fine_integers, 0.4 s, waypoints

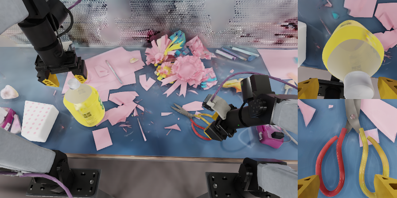R 192 -201 44, 28 43 -86, 82 -57 -3, 57. L 247 258 200, 0 0 -100, 22 -98 0, 64. Camera -83 -3 566, 59 4 -81, 3 -100 -2
19241,-20131,4427,-24806,-12850,-6675,5738,24658,25770,19991,31190,3428,-79,6389

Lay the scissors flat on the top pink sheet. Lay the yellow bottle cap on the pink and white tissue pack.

19942,-20204,442,-25215,-12724,-6723,5746,24221,24650,19813,31247,3543,-72,6602
